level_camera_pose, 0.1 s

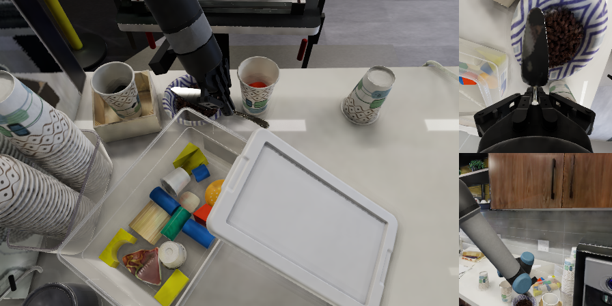R -11 507 370, 37 90 -24, 27 14 95, 7. Camera 579, -1 89 45, 100 1 0
R497627343537590476527514595007

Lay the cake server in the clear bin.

R497626342537590476527515595000
